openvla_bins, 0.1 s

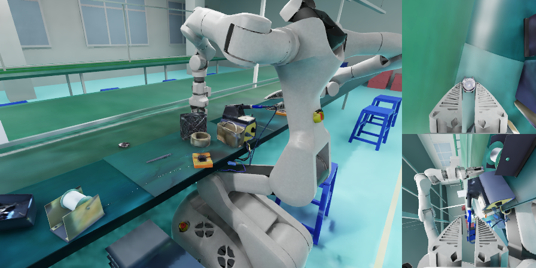R 313 -142 1005, -94 25 -23, 18 94 28, 40. L -10 -50 1209, -1 91 41, 85 22 -48, 39. Camera 462, 1 -91 -40

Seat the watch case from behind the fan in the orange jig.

128 128 128 128 128 128 87 128 126 127 128 128 128 71
